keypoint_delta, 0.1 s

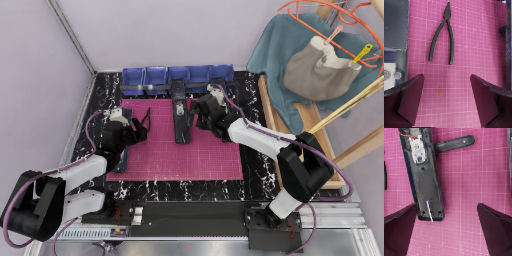R 24 734 467, -23 66 71, 95 31 2, 86. L -244 781 446, 14 48 86, 94 -33 3, 70. Camera 857, -1 86 51, 100 1 0

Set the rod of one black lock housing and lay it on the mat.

R474493529510504506515484513 L506491525496494504500475514
